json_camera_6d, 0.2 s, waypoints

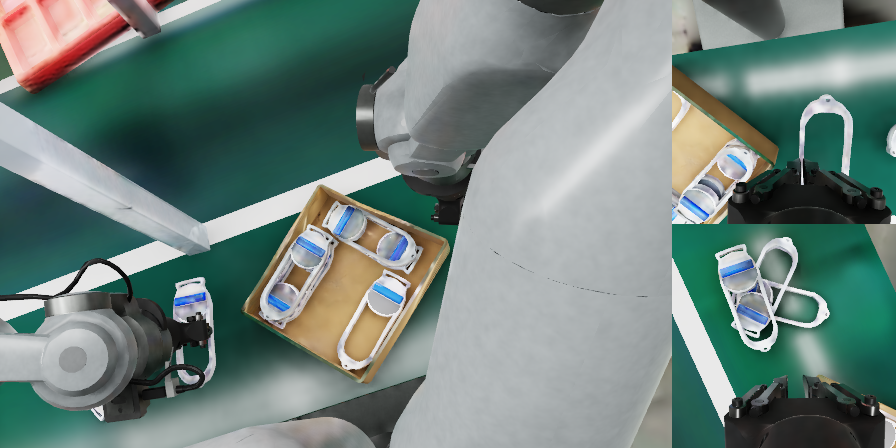R 165 -23 785, 29 21 93, -9 98 -19, 20. L -179 149 826, 22 12 97, -96 21 19, 5. Camera 865, -23 -27 -93
{"right": {"position": [0.165, -0.023, 0.785], "rotation": [0.953, 0.034, -0.301, -0.095, 0.977, -0.190], "gripper": 0.020}, "left": {"position": [-0.179, 0.149, 0.826], "rotation": [0.180, 0.970, -0.161, -0.959, 0.210, 0.190], "gripper": 0.005}}

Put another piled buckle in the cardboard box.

{"right": {"position": [0.189, -0.032, 0.780], "rotation": [0.945, -0.045, -0.323, -0.019, 0.981, -0.193], "gripper": 0.020}, "left": {"position": [-0.145, 0.140, 0.820], "rotation": [0.033, 0.992, -0.122, -0.970, 0.061, 0.235], "gripper": 0.000}}
